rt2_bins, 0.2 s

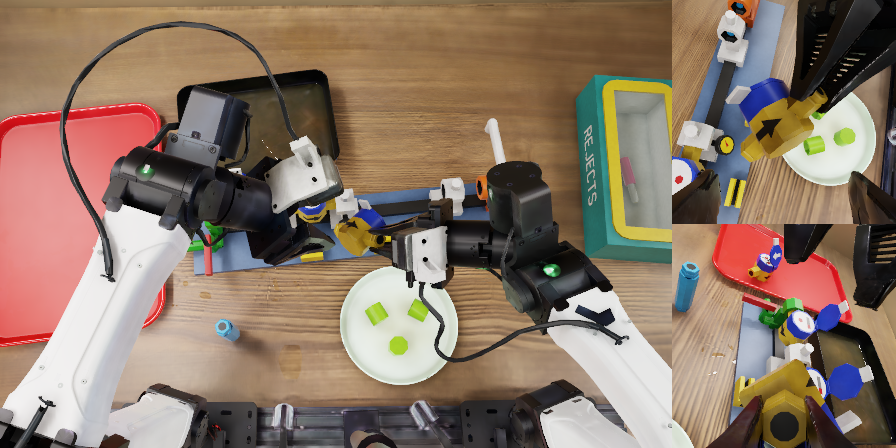R 231 -22 212, 18 90 -39, 87 4 50, 20. L 241 55 253, 5 -70 -71, -94 -28 21, 62. Camera 24 35 906, 31 0 -95, -1 -100 0

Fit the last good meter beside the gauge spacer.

0 125 128 127 123 99 134 233 130 119 140 153 129 142 87
